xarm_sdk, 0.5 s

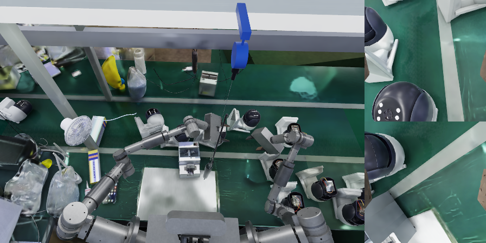R 511 -353 245, 34 32 -88, -53 -71 -46, 78. L 545 -195 288, 17 -74 -65, -96 3 -29, 78. Camera -103 36 1376, 55 2 -83, 4 -100 1
right.set_servo_cartesian([511.1, -352.7, 244.9, -152.5, -4.1, -38.6])
right.set_gripper_position(847)
left.set_servo_cartesian([544.9, -194.6, 287.7, -156.3, -44.5, -109.0])
left.set_gripper_position(850)

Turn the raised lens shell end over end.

right.set_servo_cartesian([434.1, -465.2, 252.4, -170.5, -23.8, 4.4])
right.set_gripper_position(850)
